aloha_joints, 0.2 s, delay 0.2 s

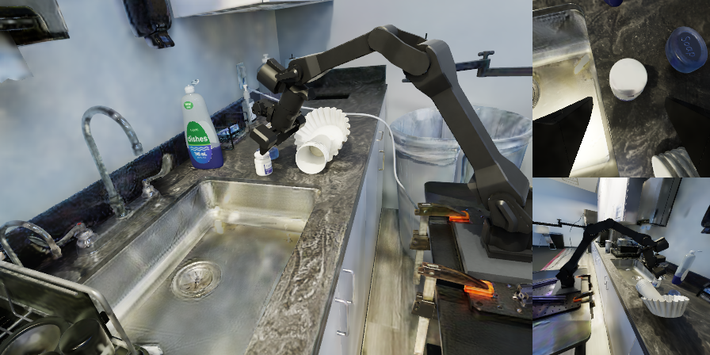R joints -21 124 107 -40 -3 -4, 514 -187 90, 52 -14 -84, -27 -96 -1, 69. Camera 206 542 401, 37 -81 -45, -93 -35 -13
[-0.368, 2.165, 1.866, -0.705, -0.059, -0.070, 0.80]

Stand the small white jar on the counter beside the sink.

[-0.367, 2.304, 1.936, -0.633, -0.062, -0.070, 0.82]
